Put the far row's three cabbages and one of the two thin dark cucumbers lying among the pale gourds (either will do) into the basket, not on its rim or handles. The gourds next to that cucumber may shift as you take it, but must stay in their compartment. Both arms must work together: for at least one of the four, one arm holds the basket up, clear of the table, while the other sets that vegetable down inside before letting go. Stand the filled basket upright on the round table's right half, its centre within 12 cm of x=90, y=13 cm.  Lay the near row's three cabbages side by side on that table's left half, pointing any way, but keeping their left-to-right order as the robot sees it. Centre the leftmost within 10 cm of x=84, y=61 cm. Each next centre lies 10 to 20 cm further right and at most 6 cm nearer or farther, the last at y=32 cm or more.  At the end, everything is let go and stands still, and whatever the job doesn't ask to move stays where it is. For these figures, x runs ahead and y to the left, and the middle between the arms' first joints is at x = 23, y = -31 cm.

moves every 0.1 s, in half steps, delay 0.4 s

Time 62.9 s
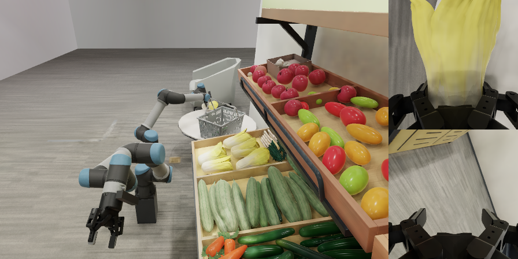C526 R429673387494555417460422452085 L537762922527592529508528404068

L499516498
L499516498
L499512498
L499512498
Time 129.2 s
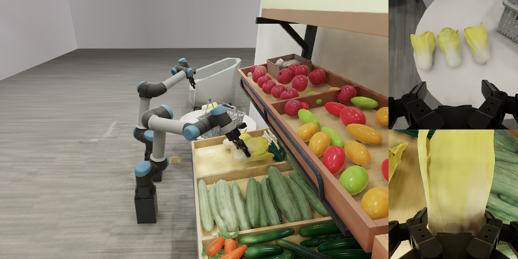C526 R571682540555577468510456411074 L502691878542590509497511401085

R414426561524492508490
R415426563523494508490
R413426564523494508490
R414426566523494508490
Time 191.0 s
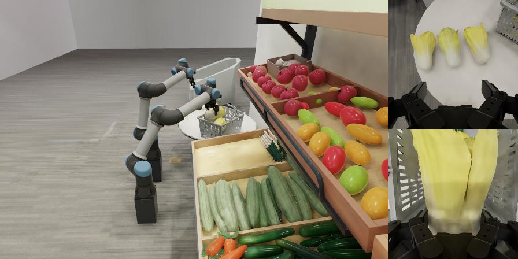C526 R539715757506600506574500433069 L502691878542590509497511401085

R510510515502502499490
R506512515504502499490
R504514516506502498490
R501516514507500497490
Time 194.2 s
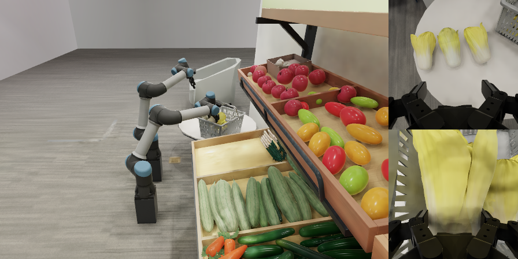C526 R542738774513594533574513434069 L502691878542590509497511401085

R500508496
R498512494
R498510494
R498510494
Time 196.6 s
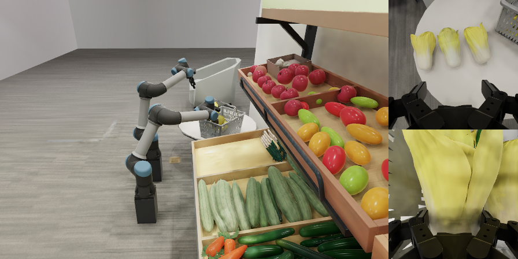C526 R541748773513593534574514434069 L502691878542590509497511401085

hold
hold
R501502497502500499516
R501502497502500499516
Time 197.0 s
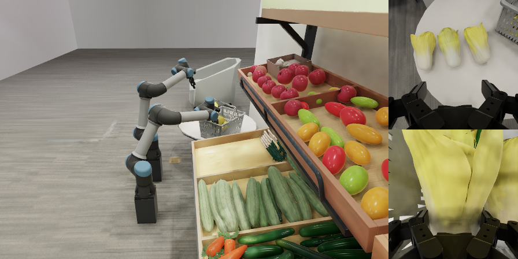C526 R541749773513593534574514434069 L502691878542590509497511401085

R501502497500500500516
R502500499500500500510
R500498500
hold
hold
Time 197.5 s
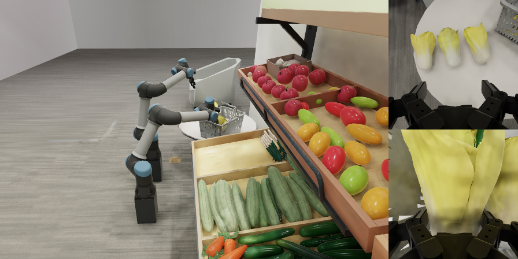C526 R541749773513593535574514434080 L502691878542590509497511401085

hold
hold
hold
hold
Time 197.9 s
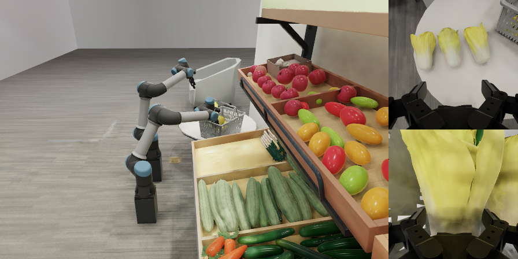C526 R541749773513593534574514434085 L502691878542590509497511401085

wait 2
R496456484
R490414469497500499500
R490384448490500497500
R494388440485500495500
R497394431481500495500
R493398428481500495500
R482402426485502495500
R471406425490504495500
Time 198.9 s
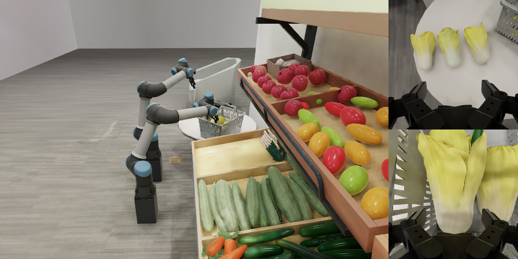C526 R539735767514594531574512434085 L502691878542590509497511401085

R454410426496506495500
R444416427499508496500
R437418426501508497500
R438420428501510497500
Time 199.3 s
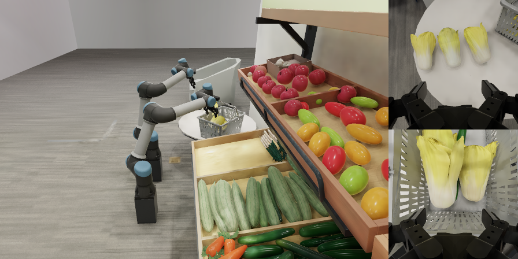C526 R537717754517596521574502433085 L502691878542590509497511401085

R439420425503510497500
R439422425503510497500
R440422423505508496500
R440422423505508496500
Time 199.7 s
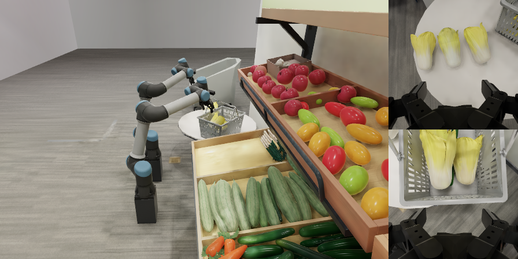C526 R527701741520596520571500430085 L502691878542590509497511401085

R442422422505510496500
R444422423505510496500
R444422423504510494500
R444420421506508493500
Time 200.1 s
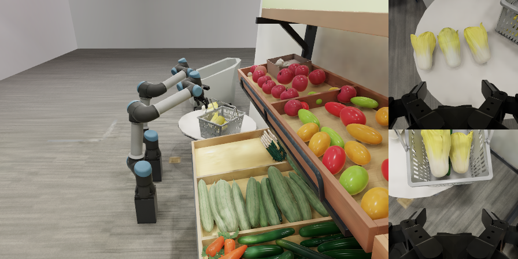C526 R516687728524595521567500426085 L502691878542590509497511401085

R463452450503506497500
R485480478
hold
hold
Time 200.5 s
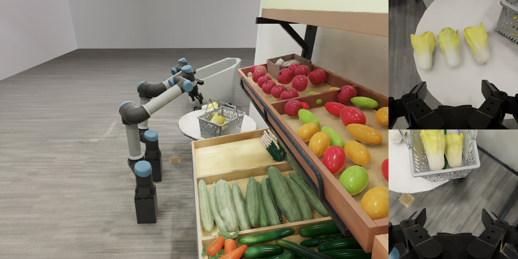C526 R505672714528593523563500422085 L502691878542590509497511401085

hold
hold
hold
hold
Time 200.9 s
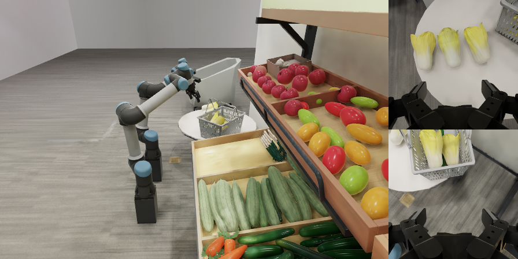C526 R502667710530593523561500421085 L502691878542590509497511401085

hold
hold
hold
hold
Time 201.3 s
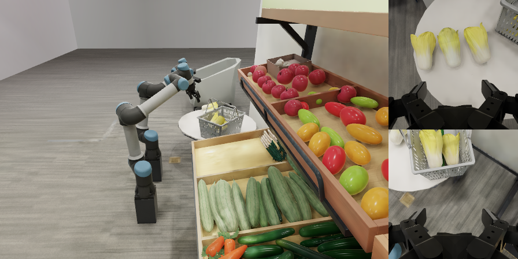C526 R502668710529593523561500421085 L502691878542590509497511401085

hold
hold
hold
hold
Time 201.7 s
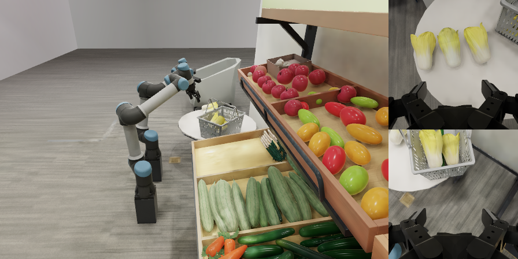C526 R502668710529593523561500421085 L502691878542590509498511401085

done
